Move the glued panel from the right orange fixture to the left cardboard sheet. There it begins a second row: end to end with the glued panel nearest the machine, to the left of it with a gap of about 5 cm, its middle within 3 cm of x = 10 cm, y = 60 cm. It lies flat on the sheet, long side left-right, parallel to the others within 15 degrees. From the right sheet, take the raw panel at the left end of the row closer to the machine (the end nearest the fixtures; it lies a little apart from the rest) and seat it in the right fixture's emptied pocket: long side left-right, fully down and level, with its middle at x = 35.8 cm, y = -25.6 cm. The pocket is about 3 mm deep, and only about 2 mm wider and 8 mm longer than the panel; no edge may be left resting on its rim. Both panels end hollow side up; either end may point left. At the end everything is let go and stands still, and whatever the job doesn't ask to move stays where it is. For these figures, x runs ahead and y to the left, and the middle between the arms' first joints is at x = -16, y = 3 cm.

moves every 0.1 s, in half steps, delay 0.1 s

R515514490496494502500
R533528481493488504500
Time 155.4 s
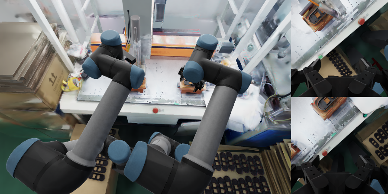C559 R561676369498600501569502427085 L470673372502600500572499431085

R564558459486474507500
R591584441478462509500
R615608422471452513500
R631626406467444515500
R637636396462438518494
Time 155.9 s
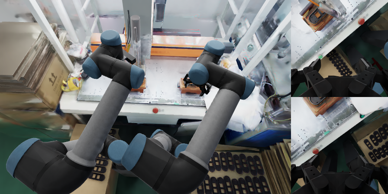C559 R573686362495599491580498440085 L470673372502600500572499431085

R643642389460434519494
R641644385458432520492
R641644381459430521490
R636646376458428522495
R634646373456428523500
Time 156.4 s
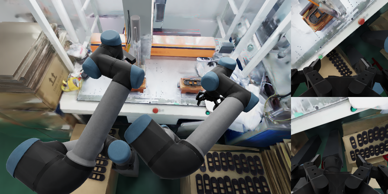C559 R595707346494595469596497471077 L470673372502600500572499431085

R630646369463438520495
R626646366470450516500
R619646361479468511495 L520494496499506503500
R613646357488480507495 L540488490499510503500
R605648352493490504495 L583480486497520508500
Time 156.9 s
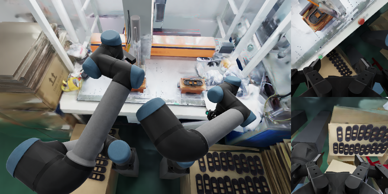C559 R615728327497588453600502498072 L471673372501600500571499430085

R599648349496496502495 L620474482497528511500
R585650344496498502495 L657476485496536514494
R576652343498500501495 L683480492494542514494
R549666352499500503495 L700494503495546516491
R525678363499500503495 L708504513495546516490
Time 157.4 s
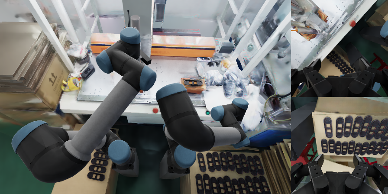C559 R630750305498587452600502500065 L492669370495600498559501419079

R486690388 L710520525495546516494
R455698411 L711532536495544516495
R421700440 L708544547494542514495
R396698462 L705554555494540514500
R381682484 L701564564496538514500
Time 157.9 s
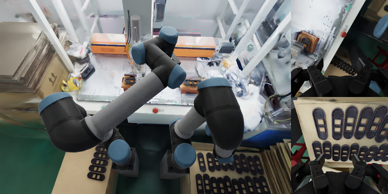C559 R627780291498587452600503500063 L523673376487599497539503408074

R375668498 L695570569496538514500
R388632507 L691578576496536514500
R405602509 L687584580496536514500
R434566508 L683590587495534512495
R457538504 L680594589497532511495
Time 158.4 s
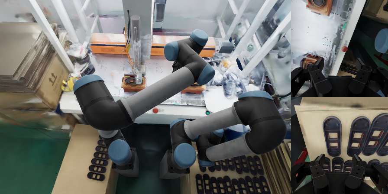C559 R612802291498587451600503500063 L551684387479598498521502402071

R474520502 L675596593497534511492
R485510501 L674598594497534511492
R489504501 L667608598496536514495
R491502500 L659616600496536514495
R493500499 L630626597497528511500
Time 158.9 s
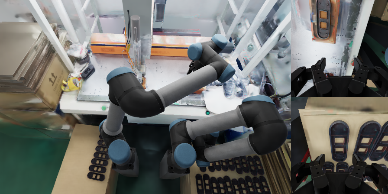C559 R609804291498587451600503500063 L577698401474596500503501400063

R496500500 L605634592497520508500
L572620573497512504500
L547602559
L526572541
L514546527
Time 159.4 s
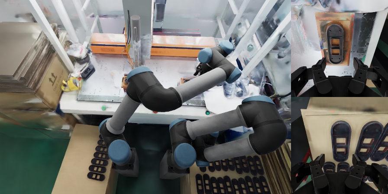C559 R608804291497587451600504500063 L590715412471596501494500400062

L506526515
L502514508
L500508504
L500506504
L499504503
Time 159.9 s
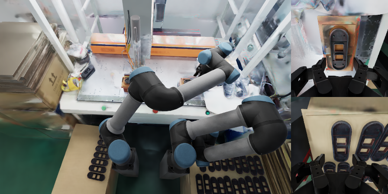C559 R608804291497587451600504500063 L591718414471596501494499400062

L499502503
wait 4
R501516497 L493514499
R503532496500498500500 L488528499
R503540496 L488538499
R502546495 L488540499
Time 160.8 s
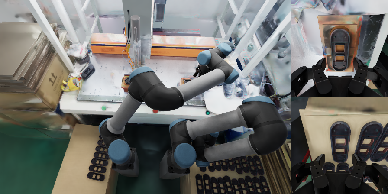C559 R609806291498587451600503501063 L590721415471596501494499400062

R500540496 L491532500
R498534496 L493526499
R497526499 L496518500
R497520499 L497512499
R497516499 L497508499
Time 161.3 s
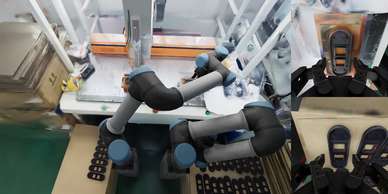C559 R609811291498587451600503501063 L589726415471596501494499400062

R497512499 L497506499
R497510499 L497504499
R497506499
R497504499
R497504499
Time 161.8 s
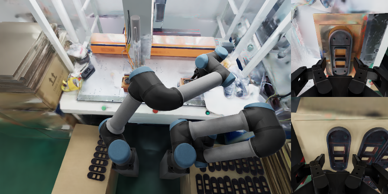C559 R609813291498587451600503501063 L589726415471596501494499400062

R497504499500500500460 L499500498500500500460
R497502499500500500460 L499500498500500500460
R497502499500500500460 L499498498500500500460
hold
R497500499500500500460 L502496499502500499460
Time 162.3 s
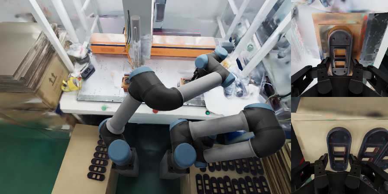C559 R609813290498587451600503501045 L589727415471596501494499400044

R498500501500500500460 L502498499500500500460
R498490501500500500460 L502490499500500500460
R499480503500500500460 L502482499500500500460
R502462508 L502466499
R506446515 L502452499
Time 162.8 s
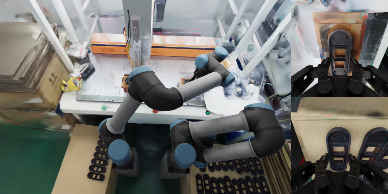C559 R609812291498587451600503501045 L589726415471596501494499400044

R508440519 L503448501
R508440520 L503448501
R507454517 L503460501
R504470512 L503472501
R502482508 L502482499
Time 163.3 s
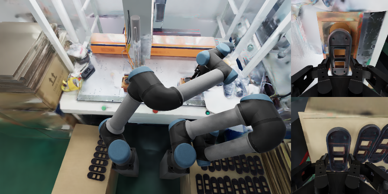C559 R610804293498587451600503501045 L589719415471596501494499400044

R500490504 L502490499
R502494504 L502494499
R502496504
hold
hold
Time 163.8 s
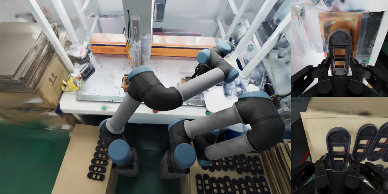C559 R610803293498587451600503501045 L589717415471596501494499400044

hold
hold
hold
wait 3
L483504484499500498490
L467506468500500496490
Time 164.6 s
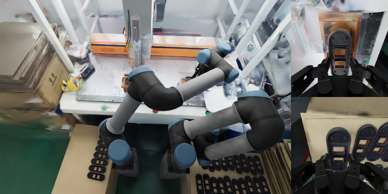C559 R610803294498587451600503501045 L589718414471596501494500400044

L435510437501500493490
L405512410501500488490
L377516386500500487490
L357520370499500485490
R518486495 L343522361500500482490
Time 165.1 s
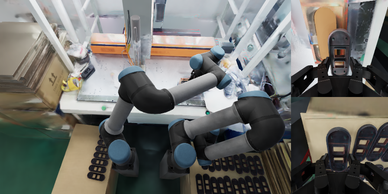C559 R610803294498587451600503501045 L577719403476597501494500400044

R535470493 L336526356499500480490
R567436490 L330528357499500480490
R595406488 L326530359498500479490
R607368493 L322532363498500479490
R612338498 L319532367499500476490
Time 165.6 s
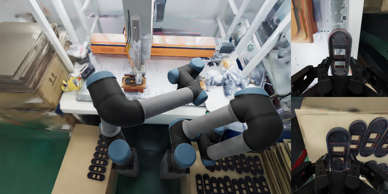C559 R619796292498587451600503501045 L552723381486599501494500400044

R577312514500512500490 L314534374499500476490
R543294530500526500490 L312536379498500474490
R485294549500538500490 L307540391499500480490
R439300564499548498490 L303544400499500485490
R402314585499552498490 L296548417500498491490
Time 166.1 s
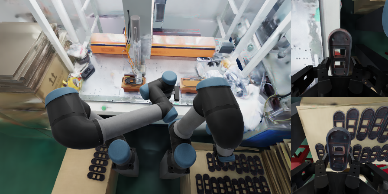C559 R627768296492587452599503490044 L524727363498600500494500400044

R380328599499556498490 L292550431
R377344619499556498490 L288554444
R376354633499556498490 L285558452
R385366651499564498490 L285562457
R393376662500570496490 L285566457
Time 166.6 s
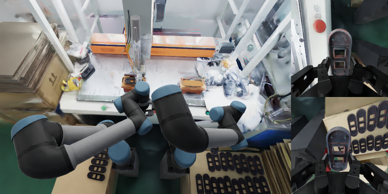C559 R610745313480587456593503462044 L492735354500600500495500400044

R405386676500578496490 L289568455500500504490
R413396688498584496490 L290572452502502508490
R423406698499584498490 L291574450503502510490
R432414705499584498490 L290576445504502512490
R442422711499582498490 L291578442505502513490
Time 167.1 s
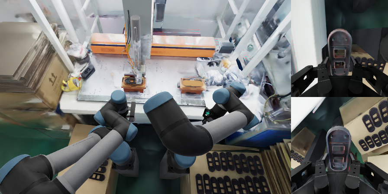C559 R598729340466588468570501428044 L461745348498600501494501400044

R448428715499580498490 L292578440505502513490
R455436720499578498490 L293580437505502513490
R461440722500574500490 L295582436505504513490
R467446725500572500490 L296586433505504513490
R471450725500570500490 L297588433503504514490
